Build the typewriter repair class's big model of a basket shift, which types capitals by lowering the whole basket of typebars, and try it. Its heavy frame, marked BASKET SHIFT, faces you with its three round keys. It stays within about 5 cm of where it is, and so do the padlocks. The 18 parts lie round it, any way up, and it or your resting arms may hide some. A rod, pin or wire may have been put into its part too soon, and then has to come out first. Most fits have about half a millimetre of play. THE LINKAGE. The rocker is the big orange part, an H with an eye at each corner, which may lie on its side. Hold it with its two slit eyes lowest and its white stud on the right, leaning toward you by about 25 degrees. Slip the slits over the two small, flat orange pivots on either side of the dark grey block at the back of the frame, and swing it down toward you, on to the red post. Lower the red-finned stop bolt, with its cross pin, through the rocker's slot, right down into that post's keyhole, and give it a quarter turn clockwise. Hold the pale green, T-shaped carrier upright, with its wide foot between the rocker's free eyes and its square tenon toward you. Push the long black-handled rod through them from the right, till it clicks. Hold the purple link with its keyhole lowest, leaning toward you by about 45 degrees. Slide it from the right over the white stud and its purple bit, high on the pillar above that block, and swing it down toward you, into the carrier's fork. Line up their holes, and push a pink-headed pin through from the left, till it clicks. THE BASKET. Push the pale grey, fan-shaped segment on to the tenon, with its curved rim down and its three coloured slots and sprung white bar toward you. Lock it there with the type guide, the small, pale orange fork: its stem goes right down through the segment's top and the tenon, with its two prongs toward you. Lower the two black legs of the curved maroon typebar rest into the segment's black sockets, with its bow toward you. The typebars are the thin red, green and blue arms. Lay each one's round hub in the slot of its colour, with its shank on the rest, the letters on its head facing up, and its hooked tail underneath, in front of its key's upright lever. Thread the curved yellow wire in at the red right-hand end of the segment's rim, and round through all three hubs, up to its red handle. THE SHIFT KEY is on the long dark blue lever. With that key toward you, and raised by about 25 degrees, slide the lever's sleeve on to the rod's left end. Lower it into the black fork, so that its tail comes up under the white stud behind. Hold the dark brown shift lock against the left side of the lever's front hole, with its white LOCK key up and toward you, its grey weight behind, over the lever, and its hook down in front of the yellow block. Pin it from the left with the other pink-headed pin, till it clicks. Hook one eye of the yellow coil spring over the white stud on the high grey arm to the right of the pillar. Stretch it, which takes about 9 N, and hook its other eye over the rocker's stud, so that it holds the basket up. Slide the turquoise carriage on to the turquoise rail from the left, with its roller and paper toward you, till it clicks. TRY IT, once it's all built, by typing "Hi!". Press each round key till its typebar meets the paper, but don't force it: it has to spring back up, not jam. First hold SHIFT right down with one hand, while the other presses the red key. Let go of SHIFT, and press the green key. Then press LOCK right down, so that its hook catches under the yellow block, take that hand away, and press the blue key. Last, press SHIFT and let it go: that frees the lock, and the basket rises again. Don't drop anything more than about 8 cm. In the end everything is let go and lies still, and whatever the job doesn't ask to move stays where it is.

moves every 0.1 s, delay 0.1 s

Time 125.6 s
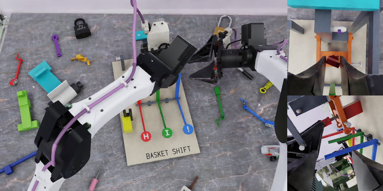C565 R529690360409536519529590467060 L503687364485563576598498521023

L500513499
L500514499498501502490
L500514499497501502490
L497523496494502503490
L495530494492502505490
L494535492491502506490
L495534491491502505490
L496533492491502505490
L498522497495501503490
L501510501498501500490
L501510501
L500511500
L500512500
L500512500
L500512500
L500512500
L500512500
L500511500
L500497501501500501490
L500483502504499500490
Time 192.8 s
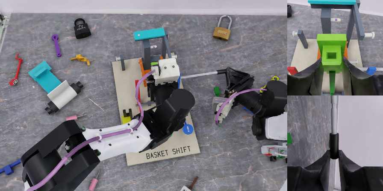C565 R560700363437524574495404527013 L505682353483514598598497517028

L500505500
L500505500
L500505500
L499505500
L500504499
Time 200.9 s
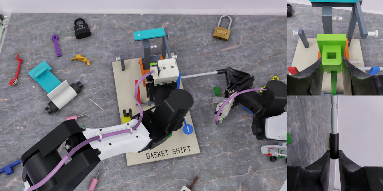C565 R560700363437524574495404526013 L505684353483514598599498517028

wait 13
L500500500
L500502500
L500503500
L500504500
L500506500
L500506500
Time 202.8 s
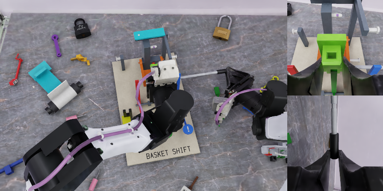C565 R560700363437524574495404526013 L505685353483515598599499517028

L499506500
L499506500
L499505499
L499505499
L498505499
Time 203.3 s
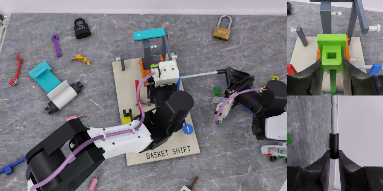C565 R560700363437524574495404526013 L505686353483514598598498517028

L498505499
L498505499
L498505499
L498505499
L498505499
L499503499
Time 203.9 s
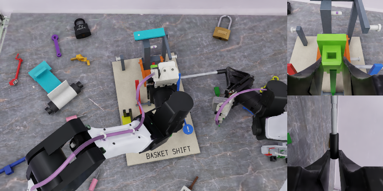C565 R560700363437524574495404526013 L505686353483514598598498517028

L499502500
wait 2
R499500499
R498500498
R497500498
R497500498
R496500498
R495500498
R495500498
R495500498
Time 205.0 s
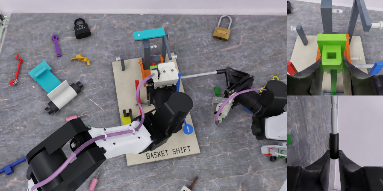C565 R560700363436524573495404526013 L505687353483514598598498517028

R497500498
R498500498
R499500498
R499500498
R499500498
hold
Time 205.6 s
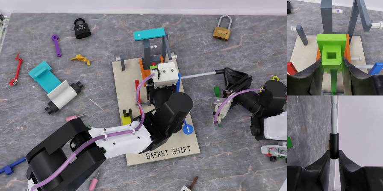C565 R559700363436524573495404526013 L505687353483514598598498517028

hold
hold
R501498500
hold
hold
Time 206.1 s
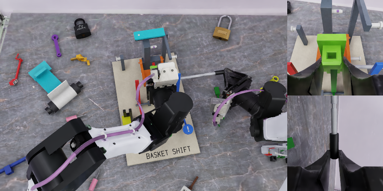C565 R559701362437524574495404527013 L505687353483514598598498517028

R501499500
R502500500
R500500500
R498500500
R497500500
R497501499
R496501499
R496501499
R495500499
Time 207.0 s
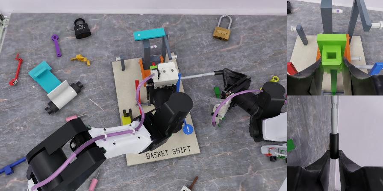C565 R558701362437524574495404527013 L505687353483514598598498517028

R495499500
R495499499
R495499500
R495499499
R495499499
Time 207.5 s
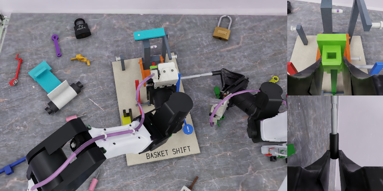C565 R556701362436523574495404527013 L505687353483514598598498517028

R497499499
hold
hold
hold
hold
